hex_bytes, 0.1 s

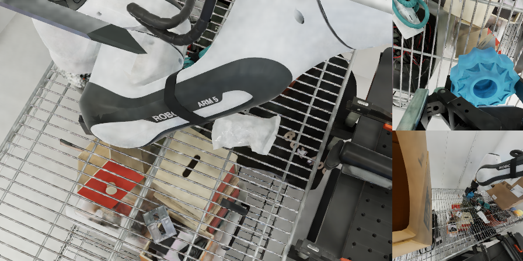R -148 774 371, 0 100 9, -16 9 -98, 82. Camera 845, 0 92 38, 100 0 0

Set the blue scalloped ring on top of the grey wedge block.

7FB80181E80080080088B
